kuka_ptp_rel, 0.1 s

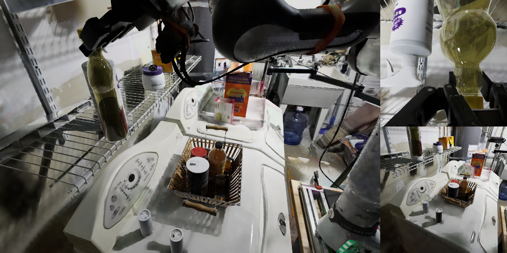R joints -42 7 67 -83 -38 135 34, 714 203 574, 83 -1 -56, -2 100 -6, 30. Camera 412 538 650, 24 -80 -54, -96 -29 0

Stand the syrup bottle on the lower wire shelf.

PTP_REL {A1 4.30, A2 3.54, A3 -2.72, A4 3.73, A5 -2.53, A6 -0.63, A7 -0.51}
GRIP(0.3)
